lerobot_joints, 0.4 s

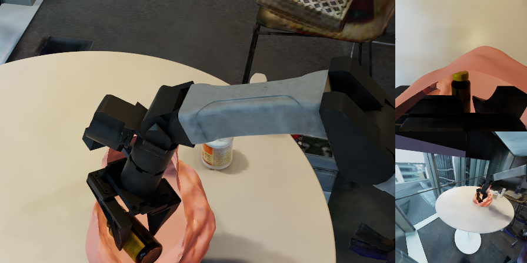R joints 6 142 119 -48 -9 37, 514 104 39, 30 19 -93, -45 -84 -32, 62. Camera 240 508 818, 26 -62 -74, -92 -39 0
{"j1.pos": 5.6, "j2.pos": 142.2, "j3.pos": 119.4, "j4.pos": -48.2, "j5.pos": -9.4, "j6.pos": 37.0, "grip.pos": 84}

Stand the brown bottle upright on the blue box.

{"j1.pos": 5.4, "j2.pos": 142.1, "j3.pos": 116.8, "j4.pos": -45.2, "j5.pos": -11.0, "j6.pos": 35.8, "grip.pos": 89}
